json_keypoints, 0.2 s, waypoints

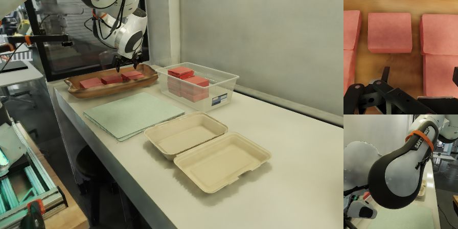R 610 340 94, 9 60 -80, 99 -16 -1, 88. Camera 25 -689 409, 58 68 -45, 75 -66 -5
{"arm": {"points": [599.1, 267.5, 189.2, 556.1, 348.1, 94.4, 663.1, 330.9, 93.1]}}

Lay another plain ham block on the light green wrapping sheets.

{"arm": {"points": [576.8, 339.4, 178.0, 536.1, 419.6, 81.9, 642.8, 400.3, 81.8]}}
